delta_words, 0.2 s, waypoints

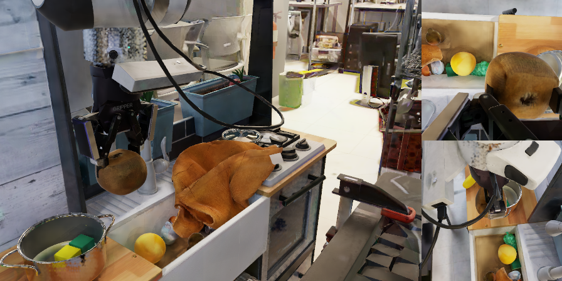R -143 271 555, -5 100 -5, -59 -7 -81, 60. Camera 430, 0 37 93, 100 0 0

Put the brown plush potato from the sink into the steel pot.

R left 31 down 1 near 11 tipaway 2 cw 1 tipright 3 close 40
